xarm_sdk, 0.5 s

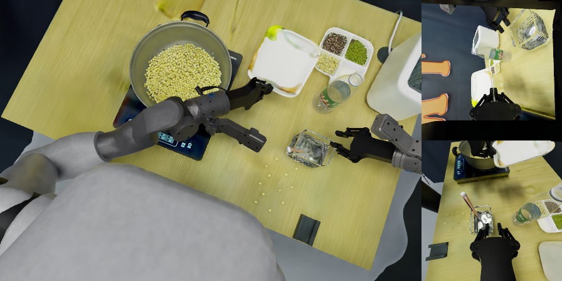R 368 -271 132, 8 74 -66, 99 -13 -2, 26. L 407 -54 195, 66 -64 -40, -47 7 -88, 3. Camera 133 -8 887, 14 6 -99, 37 -93 0
right.set_servo_cartesian([367.7, -271.3, 132.2, -178.5, -48.4, 81.6])
right.set_gripper_position(301)
left.set_servo_cartesian([406.8, -54.2, 194.8, -114.6, -14.4, -127.5])
left.set_gripper_position(39)

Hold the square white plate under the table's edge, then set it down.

right.set_servo_cartesian([376.0, -257.2, 172.0, -161.4, -53.9, 50.0])
right.set_gripper_position(310)
left.set_servo_cartesian([407.0, -54.0, 194.6, -114.6, -14.4, -127.5])
left.set_gripper_position(0)
